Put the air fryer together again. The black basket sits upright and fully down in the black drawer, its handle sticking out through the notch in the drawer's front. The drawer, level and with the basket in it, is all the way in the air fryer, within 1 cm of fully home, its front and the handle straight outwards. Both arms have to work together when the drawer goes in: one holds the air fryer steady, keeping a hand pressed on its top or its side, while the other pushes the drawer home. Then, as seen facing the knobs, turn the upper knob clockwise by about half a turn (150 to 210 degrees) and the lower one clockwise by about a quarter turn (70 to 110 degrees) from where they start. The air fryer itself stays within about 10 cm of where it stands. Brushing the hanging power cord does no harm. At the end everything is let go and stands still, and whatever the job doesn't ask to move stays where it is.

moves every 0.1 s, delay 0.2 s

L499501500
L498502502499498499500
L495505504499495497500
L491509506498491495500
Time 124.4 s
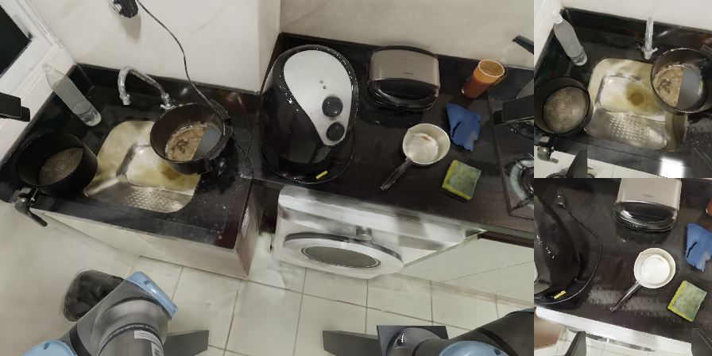C563 R602587323499588547600500502087 L398587324500589546600500501087

L487512509497487493500
L484517512496483492500
L481521514495480490500
L478526517494476489500
L475530518494473487500
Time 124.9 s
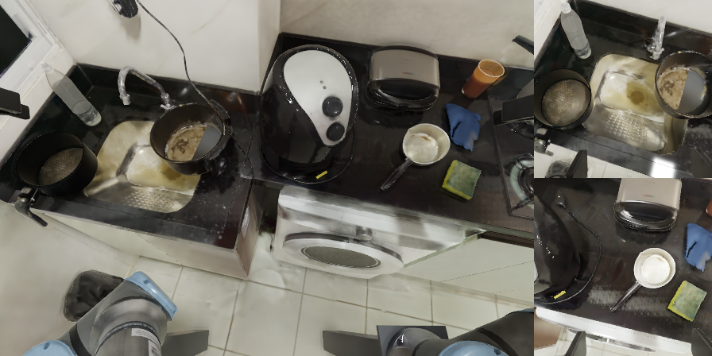C563 R602587323499588547600500502087 L394590326500590543599494514087

L473534520493470487500
L472538521492467486500
L471541522491465486500
L471545523491463485500
L471548523491461486500
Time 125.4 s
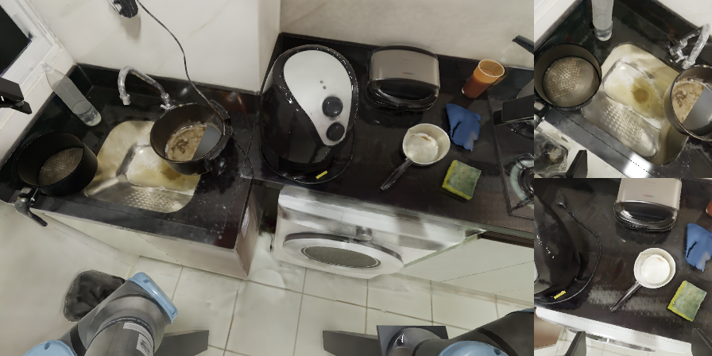C563 R602587323499588547600500502087 L387600332500593537588483543087

L471552523490459486500
L471555522490458487500
L472557521490457488500
L474559520490456488500
L475561519489456489500
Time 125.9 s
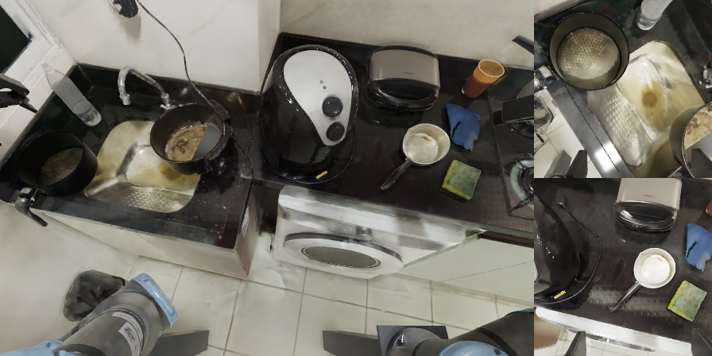C563 R602587323499588547600500502087 L378615339501596527559478577087

L477562518489456490500
L479562516489457492500
L481562514490458493500
L483561513490459494500
L485559511491460495500
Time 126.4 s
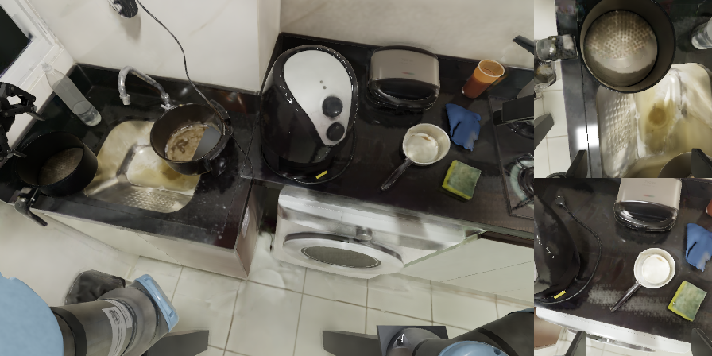C563 R602587323499588547600500502087 L370633344501599517516483597087

L487557509491462496500
L489554508491464497500
L491551506492467498500
L492547505493469499500
L494543504493473499500
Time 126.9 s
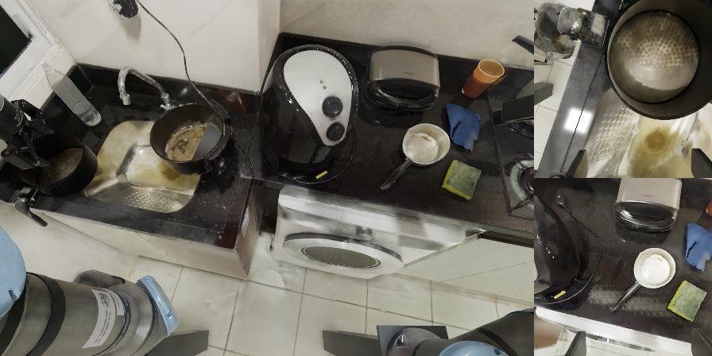C563 R602587323499588547600500502087 L366650347501600508476493597087

L495538503494476500500
L496532502495480500500
L497525501496484500500
L498518501497489500500
L499511500498493500500
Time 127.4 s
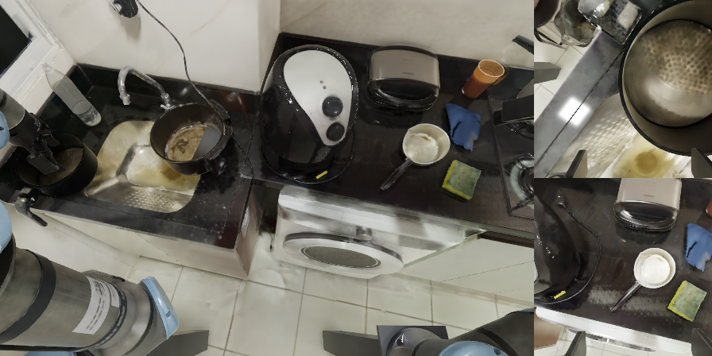C563 R602587323499588547600500502087 L364662348500600501452499588087

L500507500499496500500
L500504500
L500502501
hold
hold
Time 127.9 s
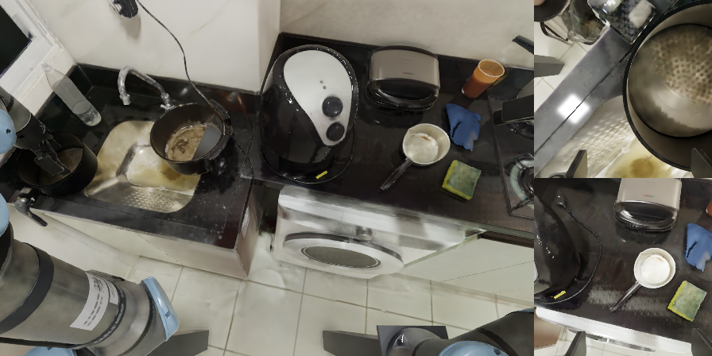C563 R602587323499588547600500502087 L364665348500600500447500585087

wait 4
L500501500500498500500
L499508500500493500500
L499517500500485500500
L499527500500477500500
L499535499500470500500
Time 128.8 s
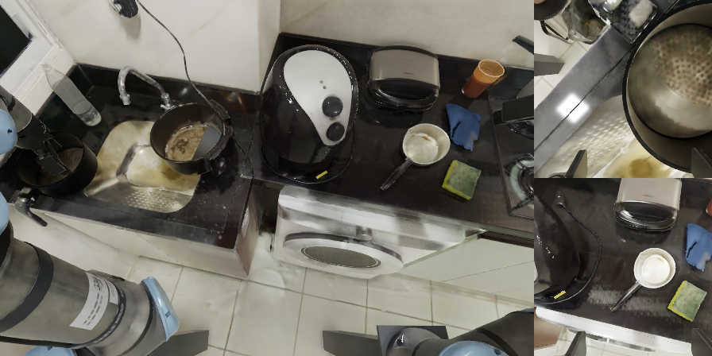C563 R602587323499588547600500502087 L364666348500600500444500583087

L499539498500466500500
L499540497500465500500
L499537497500468500500
L500529497500474500500
L500520497500483500500
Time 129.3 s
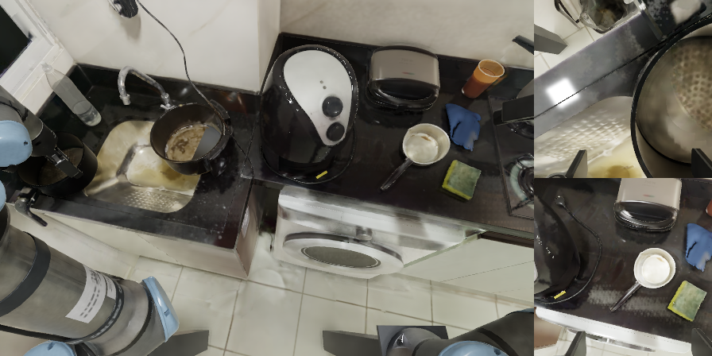C563 R602587323499588547600500502087 L364676348500600500420500561087

L500512498500490500500
L500507498500494500500
L500504498
L500502498
L500501498
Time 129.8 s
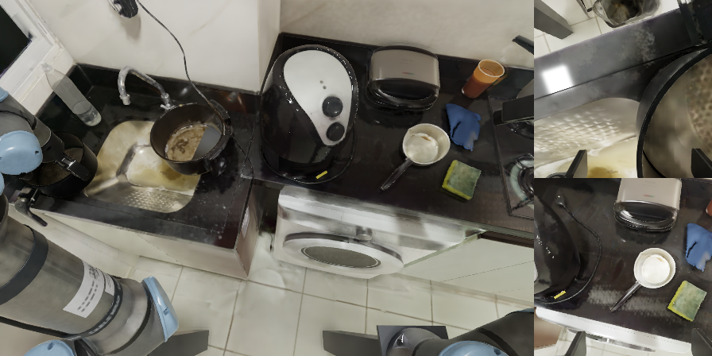C563 R602587323499588547600500502087 L364681348500600500413500549087

hold
hold
hold
hold
hold
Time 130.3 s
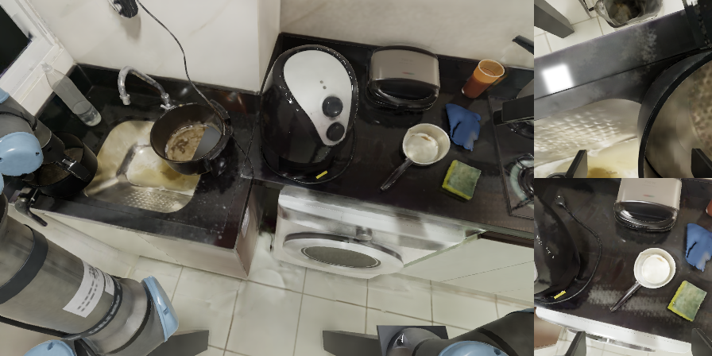C563 R602587323499588547600500502087 L364681348500600500412500547087

L500499501500501500460
L500499501500501500460
L500499501500501500460
hold
L500499501500500500460
L500500500500500500460
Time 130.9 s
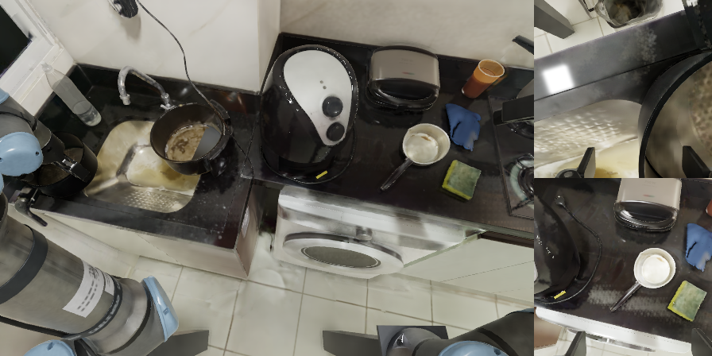C563 R602587323499588547600500502087 L364681348500600500412500548062

L500500500500500500460
L500500500500500500460
L500500500500500500461
L500500500500500500474
L500501500500500500488
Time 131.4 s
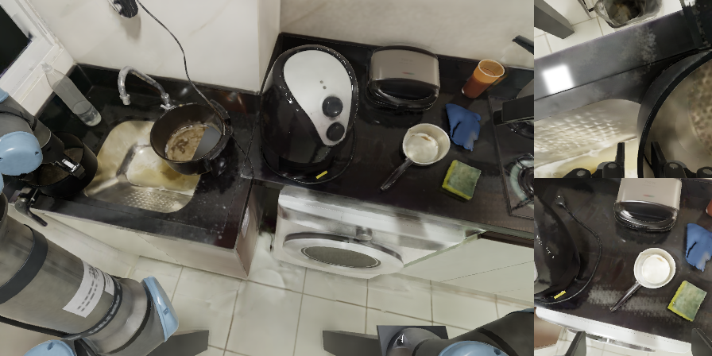C563 R602587323499588547600500502087 L364681348500600500412500548012

L500501500500500500491
L500501500500500500491
L500501500500500500491
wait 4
L501497499
L501494499
L501485498
L500477498
L499462494
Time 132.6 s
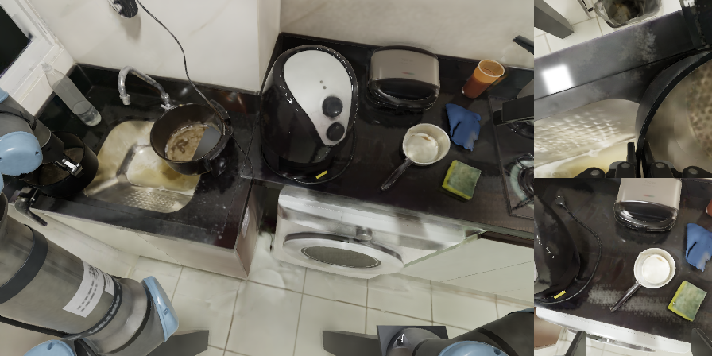C563 R602587323499588547600500502087 L364681347500600500412500548009

L499451489
L498439480
L497430473
L497423465
L497419460
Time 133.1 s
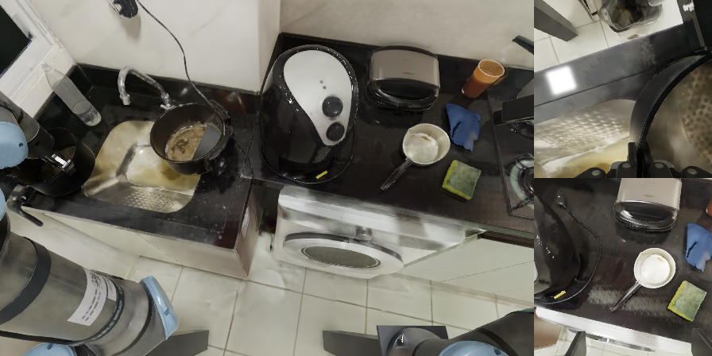C563 R602587323499588547600500502087 L364668344500600499412501548008

L498437468
L498441470
L498445472
L498452476
L498459479
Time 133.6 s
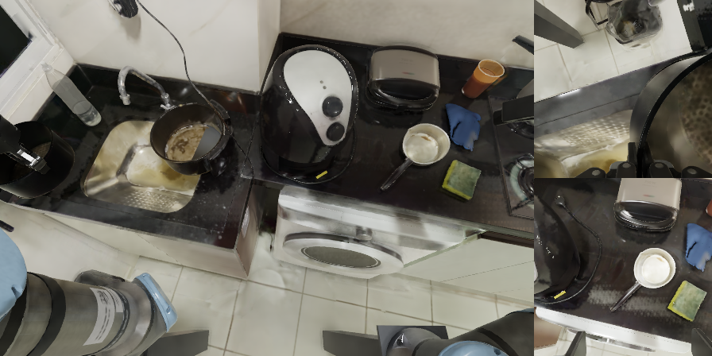C563 R602587323499588547600500502087 L364648334500600500412501548008

L499471486
L499481491
L499488496
L498493498
L498495500
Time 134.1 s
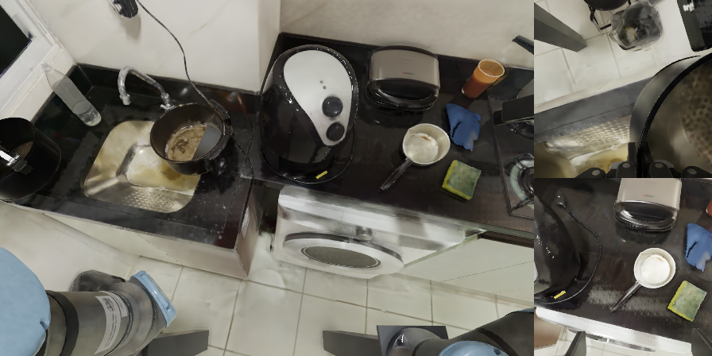C563 R602587323499588547600500502087 L364639329500600500412501548008

L498496500
L499498500
hold
hold
hold
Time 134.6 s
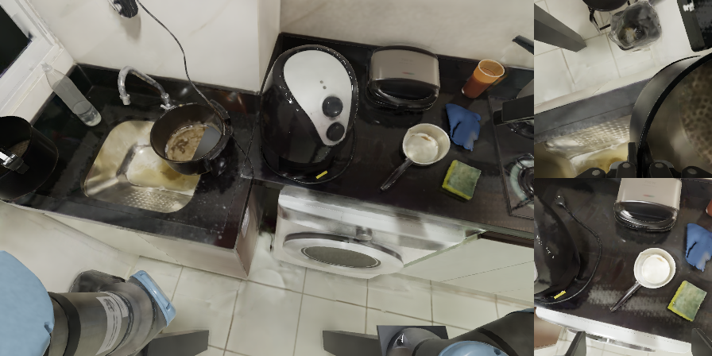C563 R602587323499588547600500502087 L363638328500600500412500548008

hold
L505501502500498500492
L510501503500496500492
L516501504500494500492
L521501505499493500492
L523501506499492500492
L524501506499491501492
L521501504499493501492
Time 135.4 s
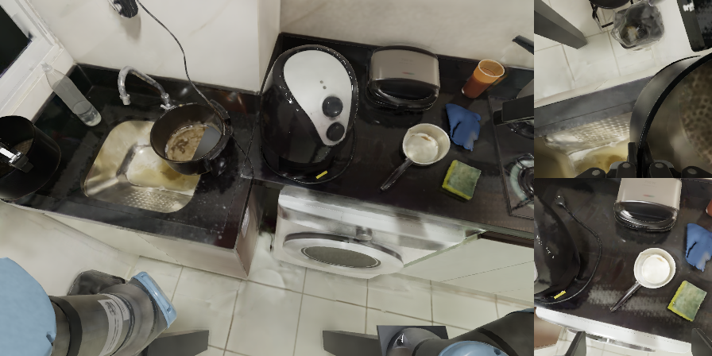C563 R602587323499588547600500502087 L367638330500600500410500543008

L521501504500493501492
L521500505500492501492
L522500506500492501492
L523500506500491500492
L524501506499491500492
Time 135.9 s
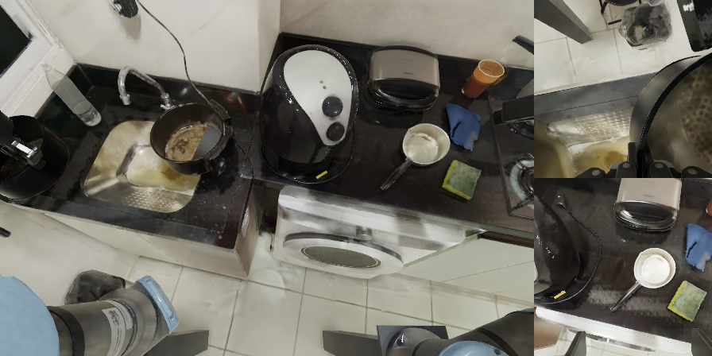C563 R602587323499588547600500502087 L373638331499600500407499536008

L525501506499491500492
L523501505499492500492
L523501506499492501492
L522501506500492501492
L523501507500491501492
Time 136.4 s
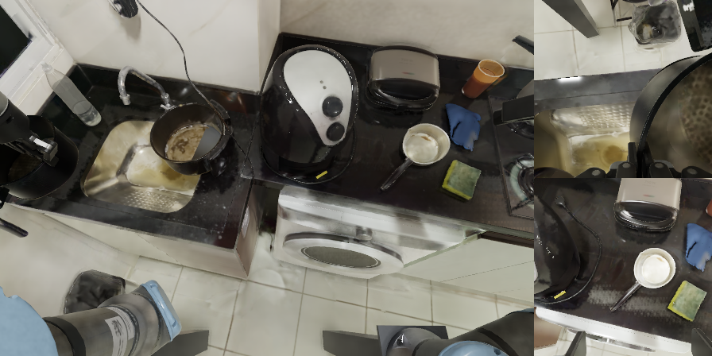C563 R602587323499588547600500502087 L380638333498600499404499527008

L523501507500491501492
L524501507499490501492
L524501507499490501492
L524501507499490501492
L519501505499493500492
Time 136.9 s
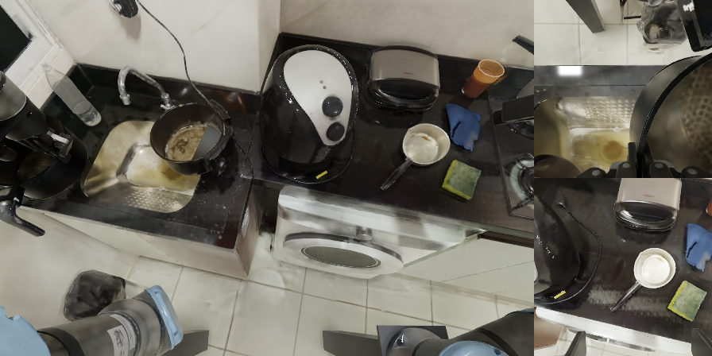C563 R602587323499588547600500502087 L387638335497600499402498518008

L519501505500493500492
L519501506500493500492
L521501507500492501492
L523501508500491501492
L523500508499490501492
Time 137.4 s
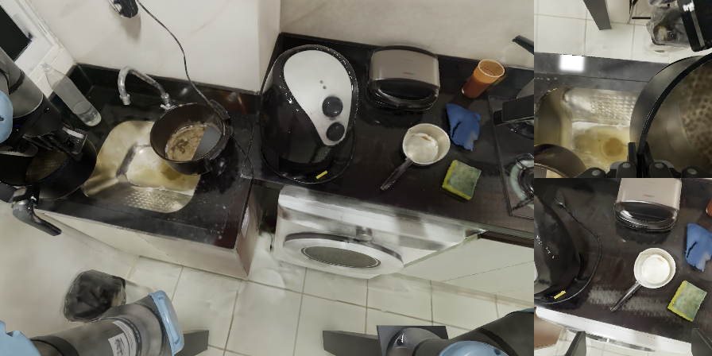C563 R602587323499588547600500502087 L393638337497600499400497509008

L524500508499490501492
L523500507499491501492
L523501507499491501492
L523501507499491501492
L523501507499490501492
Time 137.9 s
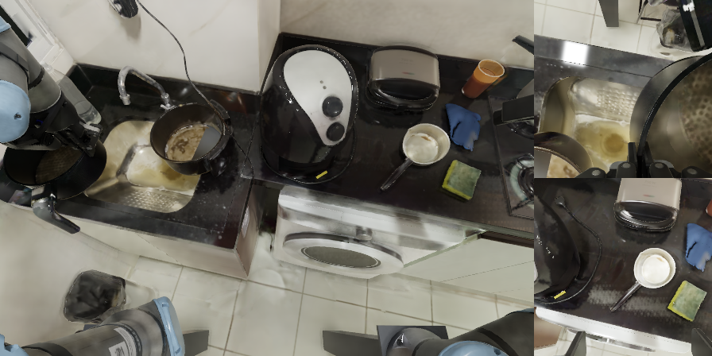C563 R602587323499588547600500502087 L400638340496600498400496499008

L523501508500490501492
L524501508500490501492
L524501508500490501492
L521501507500491501492
L521501507499491501492
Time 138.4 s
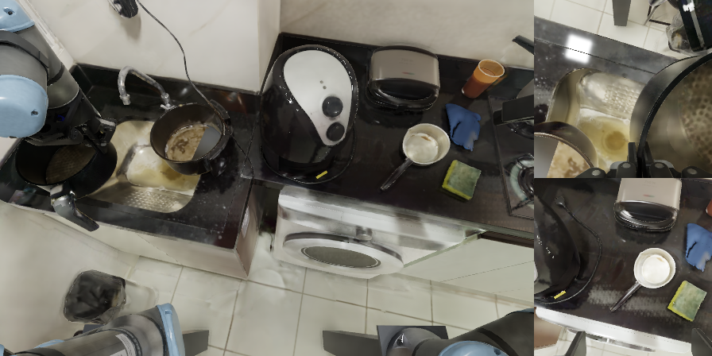C563 R602587323499588547600500502087 L406638342495600497401495489008

L521501508499490501492
L522501508499490500492
L523501508499490500492
L523501508499489501492
L524501508499489501492
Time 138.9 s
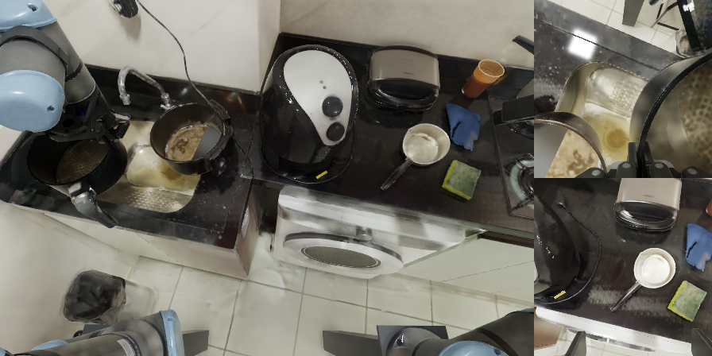C563 R602587323499588547600500502087 L413639344495600496402494479008

L520501506500491501492
L520501506500491501492
L520501506500491501492
L521501507499490501492
L522501508499490501492
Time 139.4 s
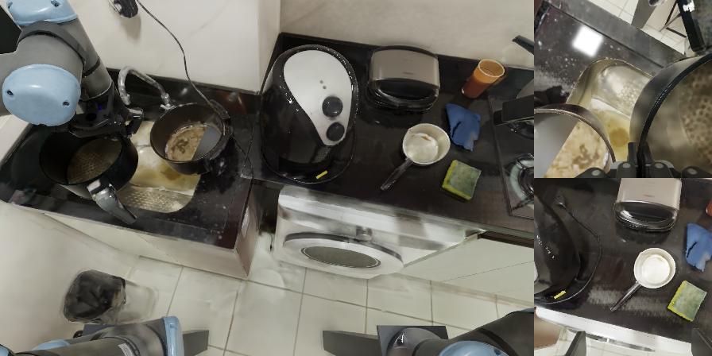C563 R602587323499588547600500502087 L419639347495600496405494469008

L523501508499489501492
L523501508499489501492
L523501508499489501492
L523501508499489501492
L524501508499489501492
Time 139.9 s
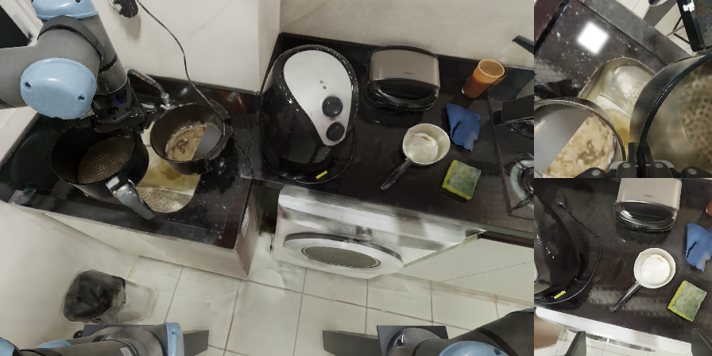C563 R602587323499588547600500502087 L426639349494600495409493458008

L524501508500488501492
L524501508500488501492
L522501507500489501492
L521501509499489501492
L521501510499489501492
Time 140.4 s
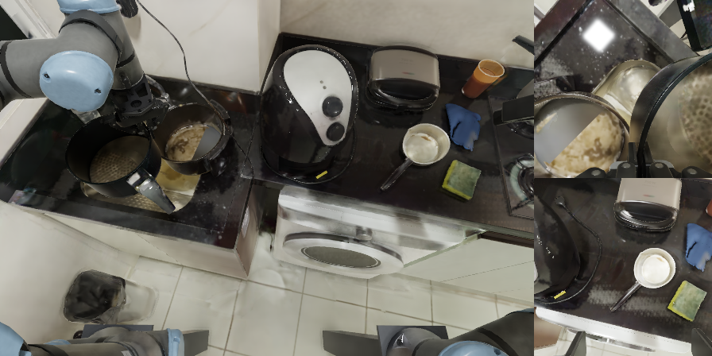C563 R602587323499588547600500502087 L432639352494600494415492448008

L521501511499488500492
L521501512499487500492
L521501513499487500492
L519501515499487500492
L517501517499487500492
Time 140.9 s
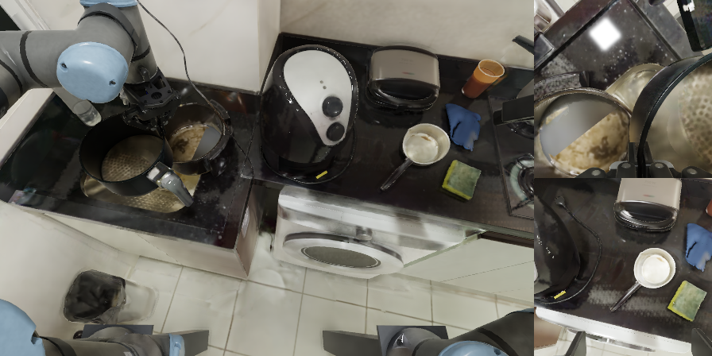C563 R602587323499588547600500502087 L438639355494600493423491437008

L516501519499486500492
L515501520499486499492
L514501519499487499492
L511500520499487499492
L508500521499488499492
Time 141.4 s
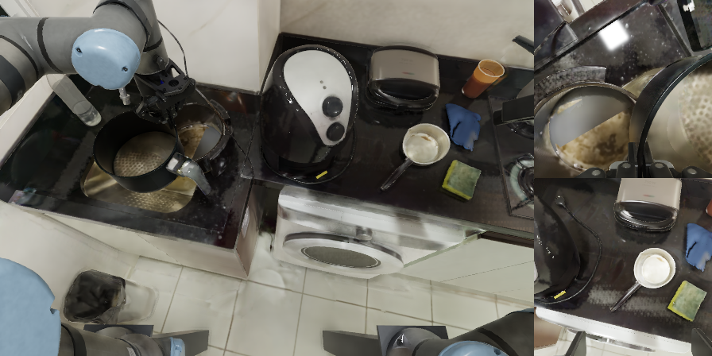C563 R602587323499588547600500502087 L443639361496600492432491427008

L506500522499488499492
L505501523499488499492
L504501524499488498492
L503501522499489498492
L502501523499489498492
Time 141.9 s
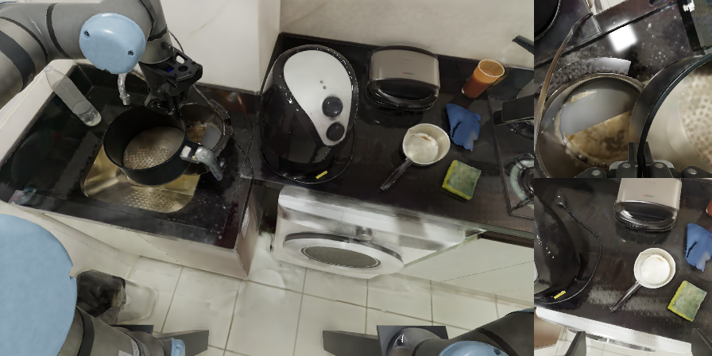C563 R602587323499588547600500502087 L445639367498600491442491419008

L501501523499489498492
L501501523499489498492
L500501524499489498492
L500500524499489498492
L500500524499489498492
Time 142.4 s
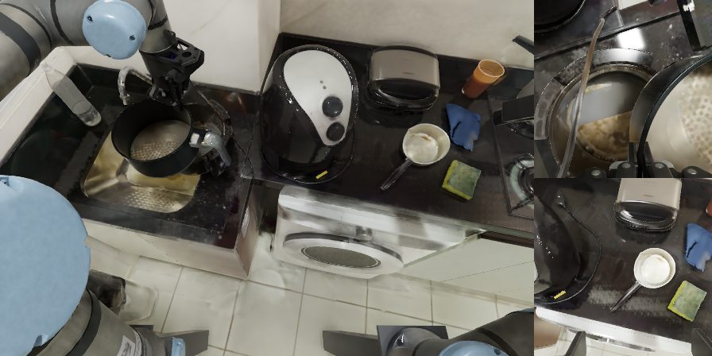C563 R602587323499588547600500502087 L446639375501600490451492413008

L500501523499489498492
L500501522499489498492
L500501521499490498492
L500501520499490498492
L499501518499491498492
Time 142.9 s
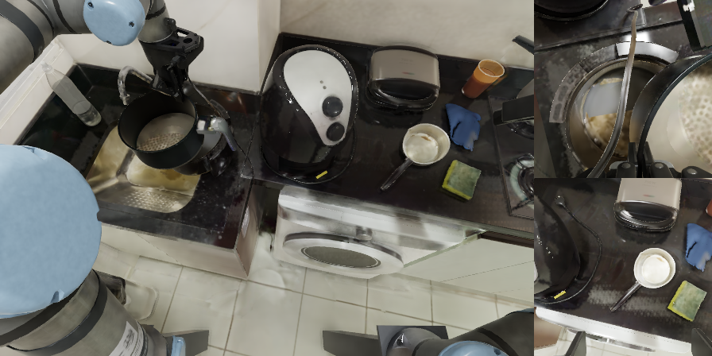C563 R602587323499588547600500502087 L446638382504599490462493408008

L499501517499492499492
L499501515499493499492
L500501512499494499492
L500501510499495499492
L500501509499495499492
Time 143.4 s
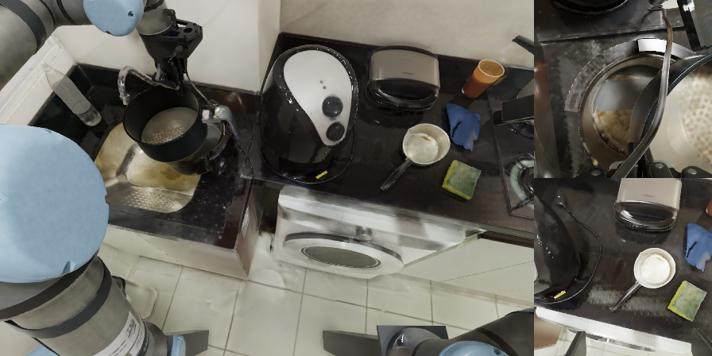C563 R602587323499588547600500502087 L445638387507599490469493405008

L500502509499495499492
L500502509499495499492
L500502508500496499492
L500501507500496499492
L500501506500496499492
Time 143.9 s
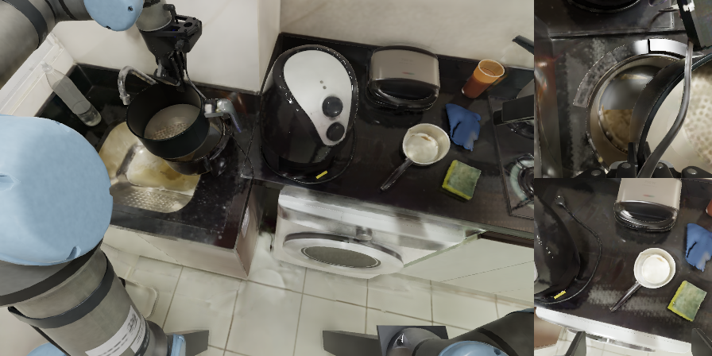C563 R602587323499588547600500502087 L445638390508599490474493404008

L500501506500497499492
L500501506499497500492
L499501505
L499501505499497500492
L499502504
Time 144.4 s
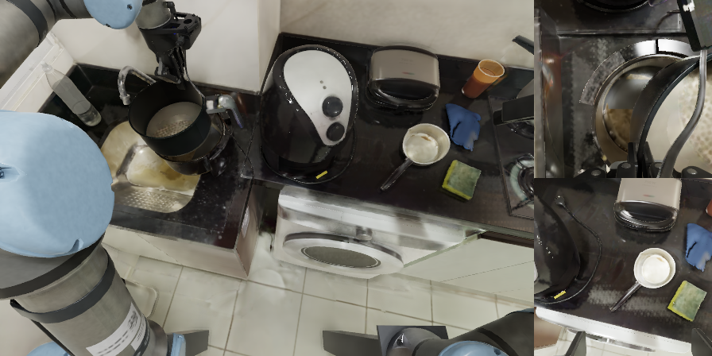C563 R602587323499588547600500502087 L445638392509599491477493403008

L500502504
L500502504499498499492
L500501503
L500501503499498499492
L500501503
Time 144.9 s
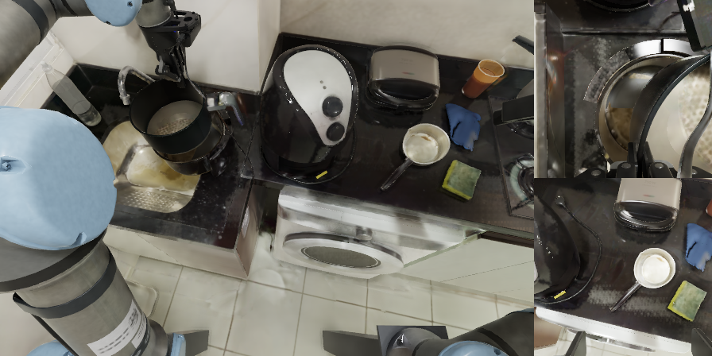C563 R602587323499588547600500502087 L445638393510599490479493402008

L500501504500497500492
L500502504
L500502503
L500502503
L500501501
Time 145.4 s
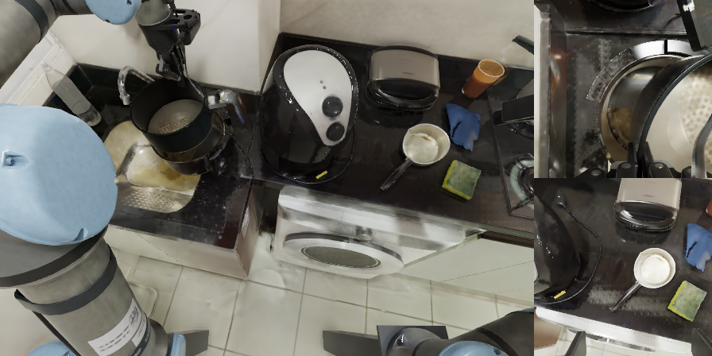C563 R602587323499588547600500502087 L445638394510599491482493402008

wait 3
L499506504
L498511507
L497515510
L497515511
L497517509
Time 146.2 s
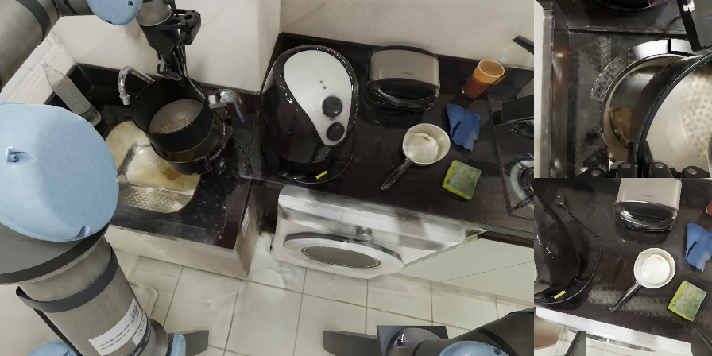C563 R602587323499588547600500502087 L445640396510599491482493402008

L498519506
L498522504500499500492
L499524503
L499525502
L499526502
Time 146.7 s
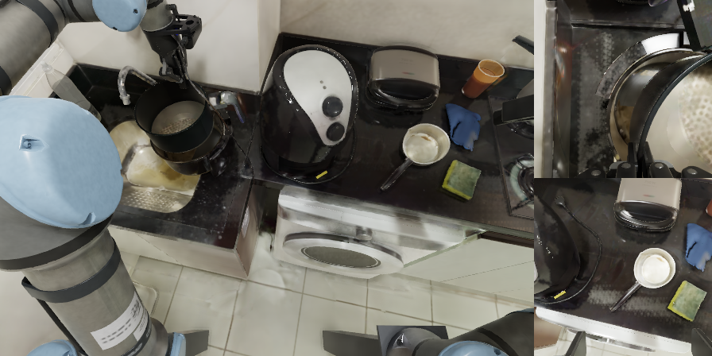C563 R602587323499588547600500502087 L444645398510599491483493402008

L499526502
L499523501
L500522501
L500523500
L500524500
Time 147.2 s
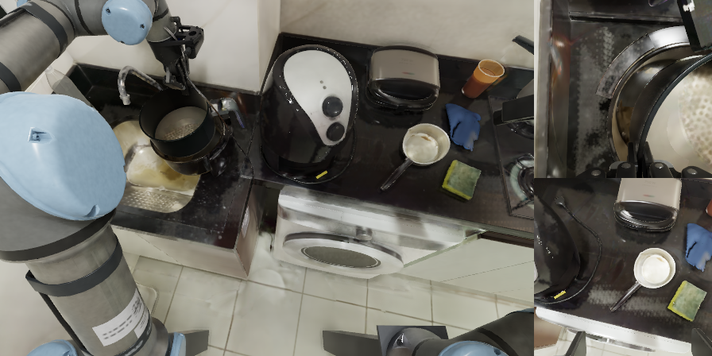C563 R602587323499588547600500502087 L444652399510599491483493402008

L500525499
L500525499
L500525499
L500525499
L500524499
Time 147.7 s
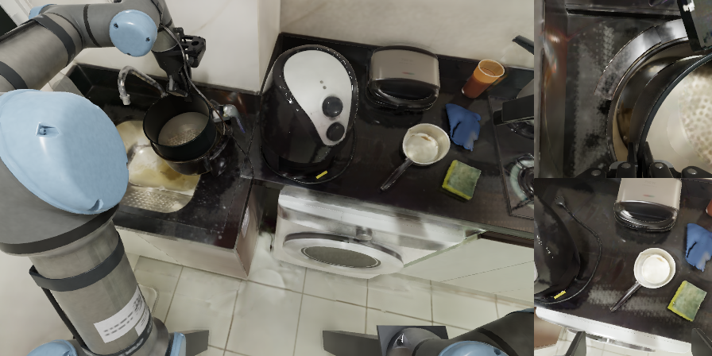C563 R602587323499588547600500502087 L444659399510599491483493402008

L500518499
L500517499
L500516499
L500516499
L500515499
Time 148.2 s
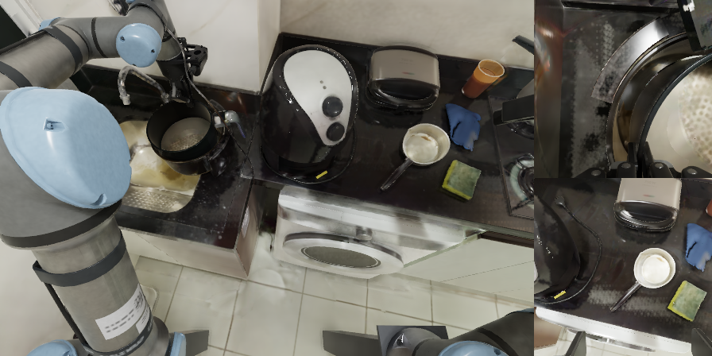C563 R602587323499588547600500502087 L444665399510599491483493402008

L500515499
L500514499
L500513499
L500512499
L500509499
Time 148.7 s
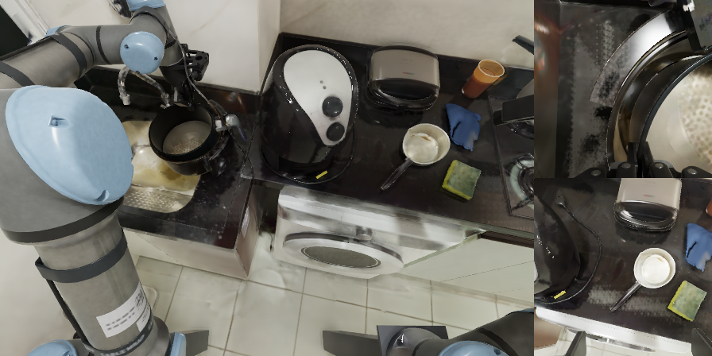C563 R602587323499588547600500502087 L444669399510599491483493402008

L500508499
L500508499
L500508499
L500507499
L500507498
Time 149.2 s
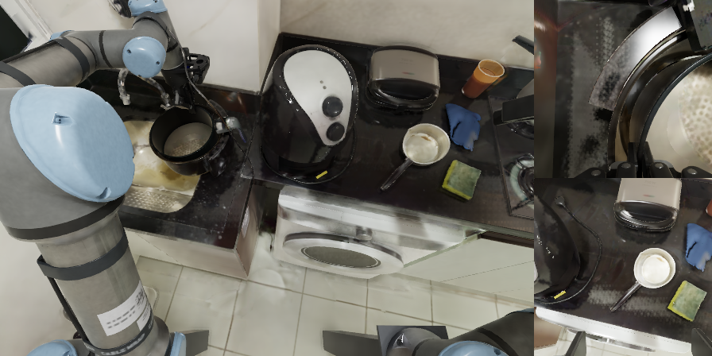C563 R602587323499588547600500502087 L444672399510599491483493402008

L500506498
L500506498
L500506499
L500506499
L500505499
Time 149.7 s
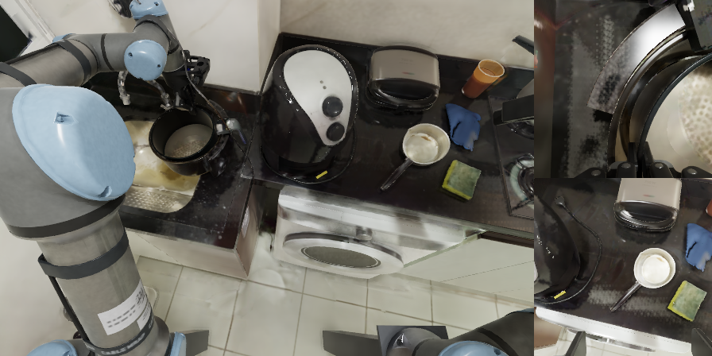C563 R602587323499588547600500502087 L444673399510599491483493402008

L500505499
L500505499
L500505499
L500505499
L500505499
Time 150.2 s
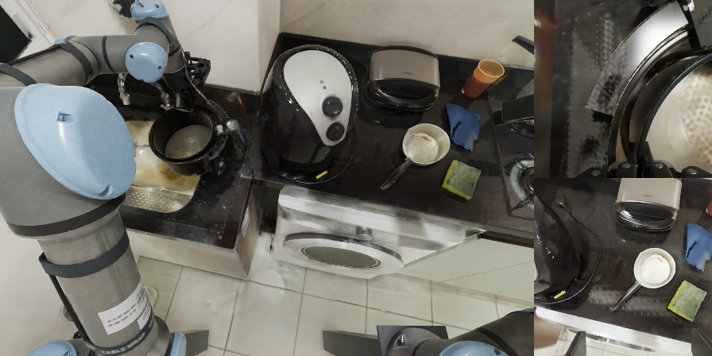C563 R602587323499588547600500502087 L444674399510599491483493402008

L500505499
L500504499
L500503499
L500503499
L500502499
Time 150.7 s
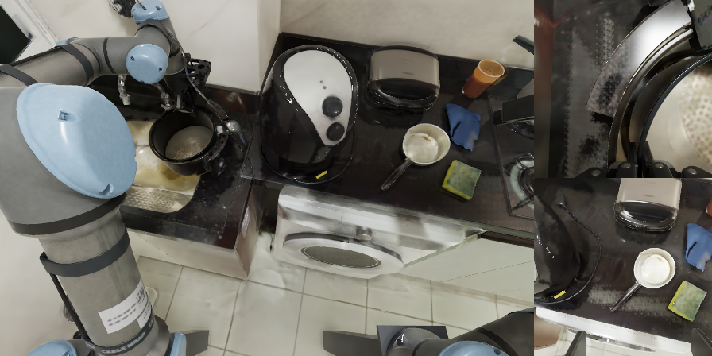C563 R602587323499588547600500502087 L444675399510599491483493402008

L500502499
hold
hold
hold
hold
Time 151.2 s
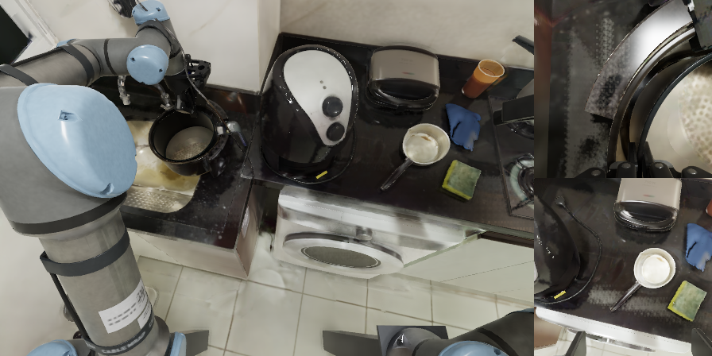C563 R602587323499588547600500502087 L444676399510599491483492402008

hold
L500499500500500500514
L500499500500500500506
L500499500500500500506
L500499500500500500506
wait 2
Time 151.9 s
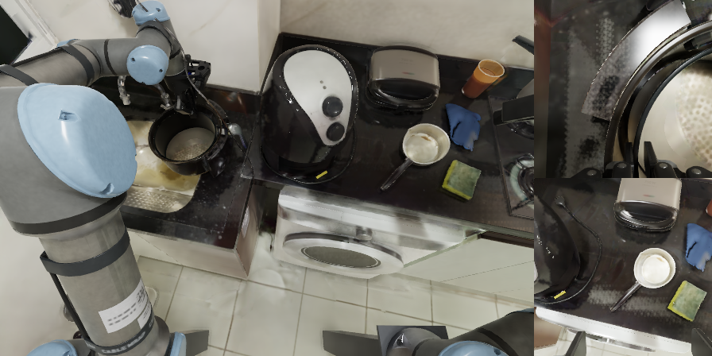C563 R602587323499588547600500502087 L444676399510599491483492402016

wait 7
L499494501
L498487501
L497476502
L496466503
L496462503500500500515
